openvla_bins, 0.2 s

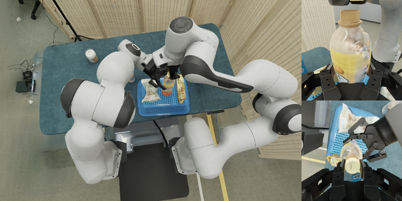R 98 -134 805, 1 30 95, -33 -90 29, 28. L 97 -98 921, 77 62 16, -58 78 -23, 60. Camera 1078, -1 -30 -95

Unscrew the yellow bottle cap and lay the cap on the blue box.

138 119 126 128 128 128 0 128 128 128 128 128 128 62
